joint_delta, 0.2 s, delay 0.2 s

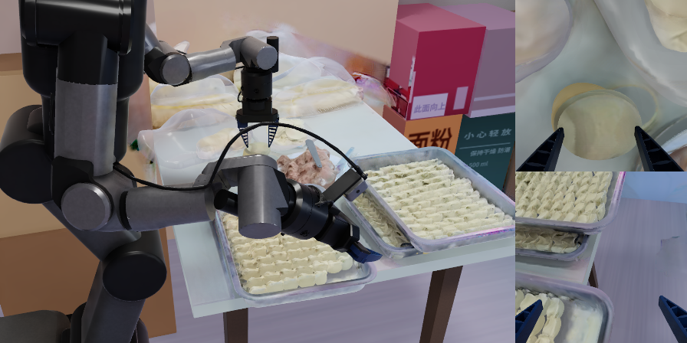R joints 2 -12 -25 -107 133 -58 51, 427 -319 153, 77 21 -60, 23 -97 -5, 101. L joints -36 11 23 -66 3 93 29, 405 317 51, 1 1 -100, 97 -26 1, 60. Camera 27 -1058 769, 23 84 -50, 96 -26 0

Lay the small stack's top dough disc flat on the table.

L651488434258552562471487
